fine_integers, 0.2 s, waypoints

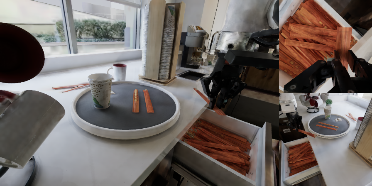R 384 -18 294, 3 3 -100, 90 44 4, 21. Camera 432 448 498, 41 -82 -40, -89 -46 4
38358,-1805,29412,16536,26654,651,2117

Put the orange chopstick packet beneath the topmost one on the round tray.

43517,-2484,28729,16340,27043,158,29
